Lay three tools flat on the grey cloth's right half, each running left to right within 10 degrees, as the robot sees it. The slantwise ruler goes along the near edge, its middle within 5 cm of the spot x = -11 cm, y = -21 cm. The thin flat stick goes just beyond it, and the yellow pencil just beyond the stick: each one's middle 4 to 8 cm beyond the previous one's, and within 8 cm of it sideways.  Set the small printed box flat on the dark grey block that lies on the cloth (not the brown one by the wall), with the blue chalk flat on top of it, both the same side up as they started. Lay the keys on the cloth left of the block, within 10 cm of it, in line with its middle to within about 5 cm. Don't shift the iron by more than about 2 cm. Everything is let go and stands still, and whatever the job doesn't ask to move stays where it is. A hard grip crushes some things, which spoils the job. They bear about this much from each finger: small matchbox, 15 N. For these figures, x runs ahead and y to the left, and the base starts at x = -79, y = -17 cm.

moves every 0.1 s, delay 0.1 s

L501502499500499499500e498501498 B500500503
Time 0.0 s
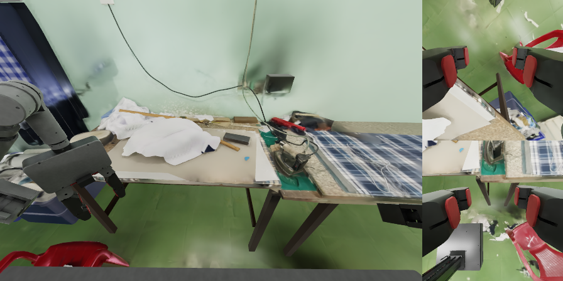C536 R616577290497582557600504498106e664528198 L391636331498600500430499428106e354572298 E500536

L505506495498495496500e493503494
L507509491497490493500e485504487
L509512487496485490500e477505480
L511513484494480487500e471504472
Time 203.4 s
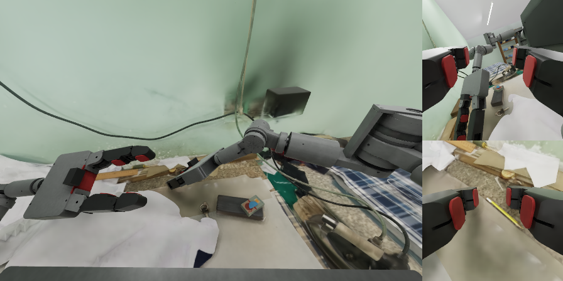C535 R459639365436570530556516581075e595556311 L455572313598483497504541409106e339533282 E500536

R502501491
R502500494
R501500496
R500500499
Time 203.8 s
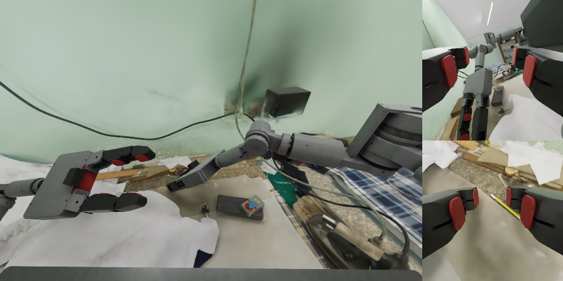C535 R459639361436570530556516581075e597556312 L455572313598483497504541409106e339533282 E500536

R499495503
R499490505
R500492504
R498490503502499501534
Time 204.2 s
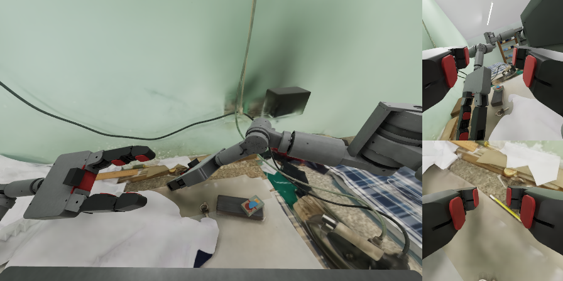C535 R459637363436570530556517581075e597554311 L455572313598483497504541409106e339533282 E500536

R496488501504499501534
R497487501504499501511
R496486502505499501500
R496487501505499501500
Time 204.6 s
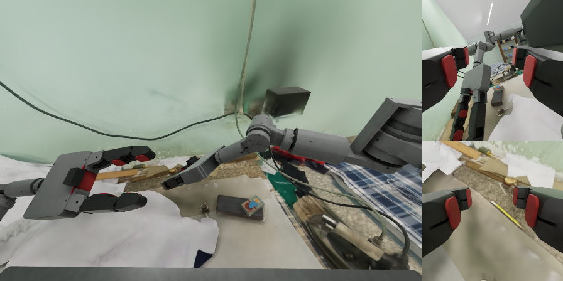C535 R458632363435568533555512583106e597552311 L455572313598483497504541409106e339533282 E500536

R496487502504499501500
R498493501
R499498501
hold
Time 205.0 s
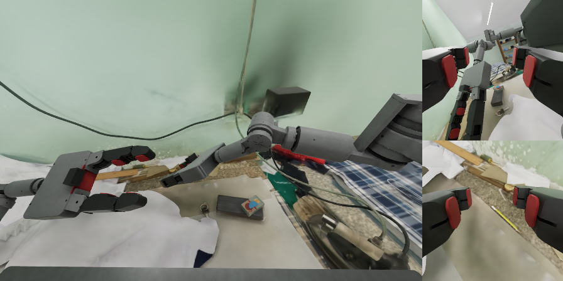C535 R457628364434566535554510584106e597550311 L455572313598483497504541409106e339533282 E500536

hold
R500501501e500500500
R498501506502500501500e500500500
R495502512504501503500e500500500
R494503518504502505500e500499500
R493503521505501506500e499499500
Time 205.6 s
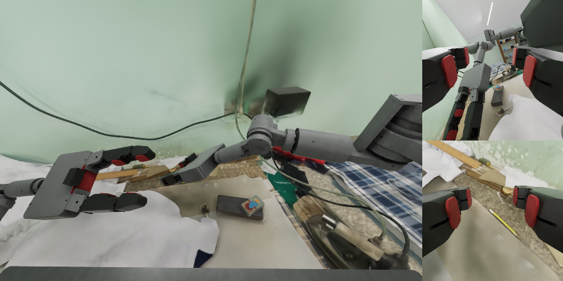C535 R455629369431561539554508583106e597550311 L455572313598483497504541409106e339533282 E500536

R491501520506500507500e498499500
R491500519507500507500e498498500
R491497515508498508500e498497500
R491496509508496509500e498497500
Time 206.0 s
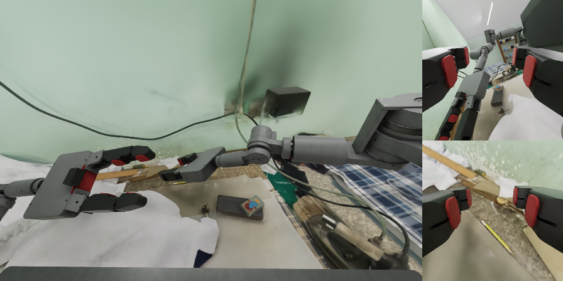C535 R451629376425550543553506585106e597549311 L455572313598483497504541409106e340533283 E500536

R493496503507494508500e498496500
R494495494506491507500e498496500
R496495487505490507500e499497500
R498494481504490507500e501499500
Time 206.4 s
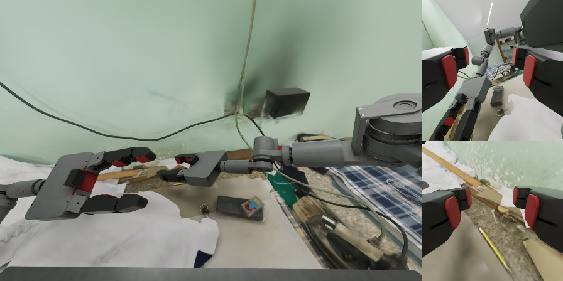C535 R449628374416537538543504590106e596547311 L455573313598483497504540409106e340534283 E500536

R500498476503489505500e499498499
R503498475502489504500e497496498 L500502500
R504500473502490503500e497496498 L500502500
R504500476500492503500e497497498
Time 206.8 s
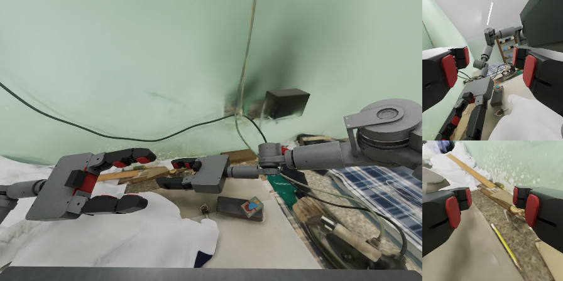C535 R450628365408531526528504596106e596547314 L455573315598483497504541409106e340533285 E500536

R504500482500493502500e498498498
R503500489500496501500e499499498
R501500496e500499498
hold
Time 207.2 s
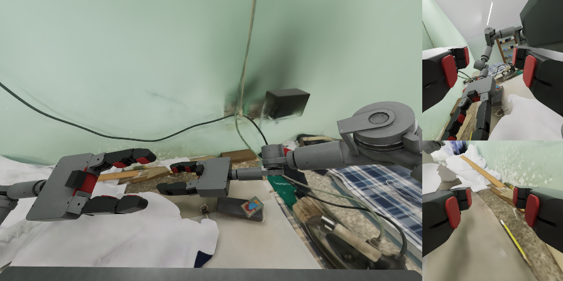C535 R451628361406529520522504597106e595546313 L455574315598483497504541409106e340534285 E500536

hold
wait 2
R500505500500498500468
R500511499500497501468
R499513497500497502509
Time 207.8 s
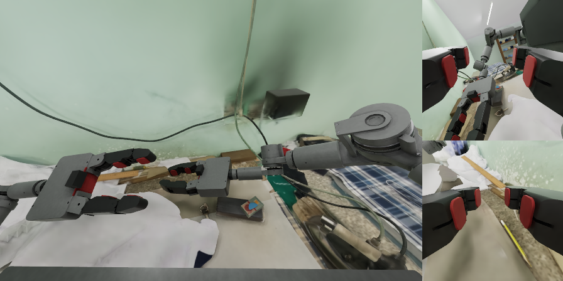C535 R451630361406528518520504598076e594548314 L455574315598483497504541409106e340534285 E500536

R499513497500497502500
R499510498
R498509496
R498507495e504512501
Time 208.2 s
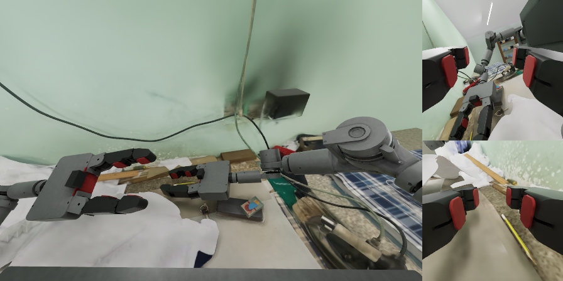C535 R450635359405526515517504598074e593555314 L455574315598483497504541409106e340534285 E500536

R498507495e506512501
R499506496
R499506496
R499505496
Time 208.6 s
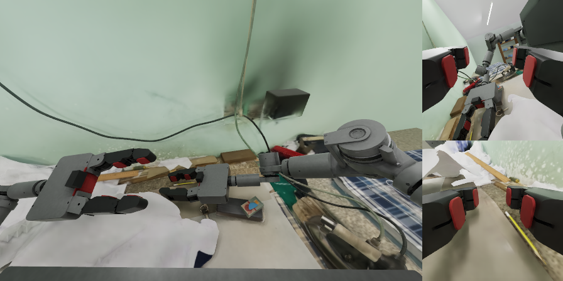C535 R450638357405526515517504598074e594558314 L455574315598483497504541409106e340534285 E500536

R499503497
R499503497
R499503497
R499503497
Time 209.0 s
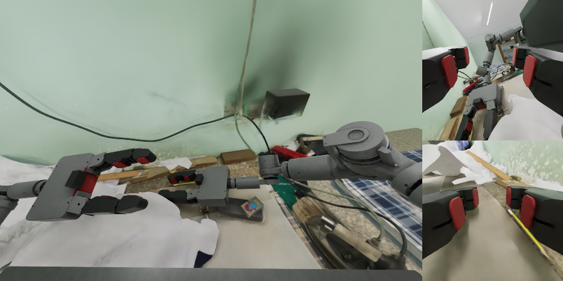C535 R449639356405526515517504598074e595559314 L455574315598483497504541409106e340534285 E500536

R500503497
R500502497e505507500
R500502498e505507500
R500502499
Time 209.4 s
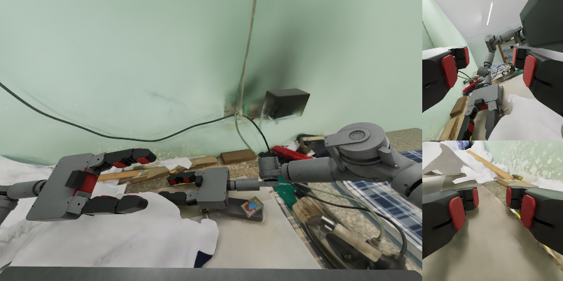C535 R449640355405526515517504598074e596561314 L455574315598483497504541409106e340534285 E500536

R499502499
R500501498
R500501498
R500502499
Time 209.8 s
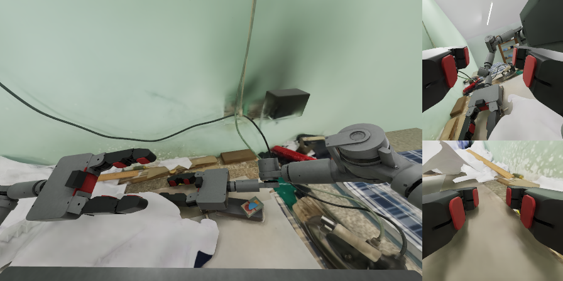C535 R449641354405526515517504598074e596562314 L455574315598483497504541409106e340534285 E500536

R500502500
R500502500
R500502499
R501502499
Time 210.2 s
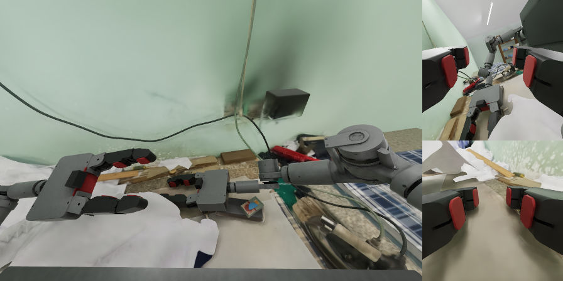C535 R449642354405526515517504598074e597563314 L455574315598483497504541409106e340534285 E500536

R500502500e504507500
R500502500e503507499
R501503500
hold
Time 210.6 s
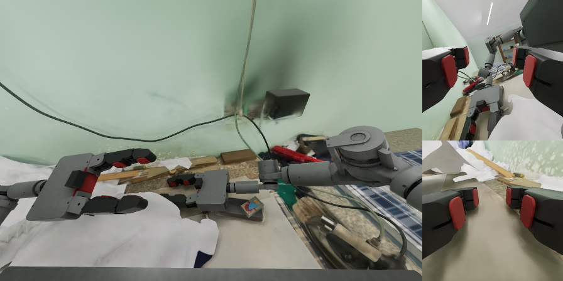C535 R449642354405526515517504599074e597564314 L455574315598483497504541409106e340534285 E500536

hold
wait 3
R495500503
R489500506
R490500504
